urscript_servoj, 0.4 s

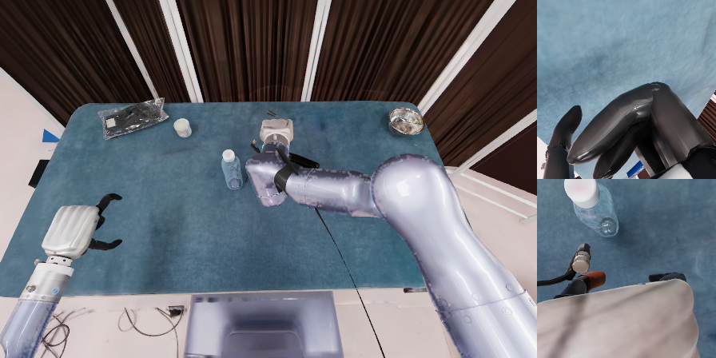R joints 101 -98 21 -56 41 59 -75, 553 -16 148, 4 27 -96, 99 -15 0, 57, tips 1 87 128, -8 134 150, -15 76 83, -32 81 78, -49 78 72. L joints -17 -71 2 -96 79 85 15, 350 358 149, 40 -44 -80, 89 -2 46, 95, tips 10 70 139, 22 153 144, 24 81 83, 41 86 74, 58 82 68. Camera 146 -1 725, 48 -2 -88, -3 -100 1
servoj([1.7641, -1.7054, 0.3638, -0.9742, 0.7147, 1.0263, -1.3107]) # right
rq_move(102) # right
set_thumb([0.001, 0.087, 0.128]) # right
set_index([-0.008, 0.134, 0.150]) # right
set_middle([-0.015, 0.076, 0.083]) # right
set_ring([-0.032, 0.081, 0.078]) # right
set_little([-0.049, 0.078, 0.072]) # right
servoj([-0.2905, -1.2311, 0.0342, -1.6755, 1.3780, 1.4773, 0.2641]) # left
rq_move(0) # left
set_thumb([0.010, 0.070, 0.139]) # left
set_index([0.022, 0.153, 0.144]) # left
set_middle([0.024, 0.081, 0.083]) # left
set_ring([0.041, 0.086, 0.074]) # left
set_little([0.058, 0.082, 0.068]) # left

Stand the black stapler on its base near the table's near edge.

servoj([1.6326, -1.7368, 0.3041, -0.9729, 0.5706, 1.0051, -1.1547]) # right
rq_move(83) # right
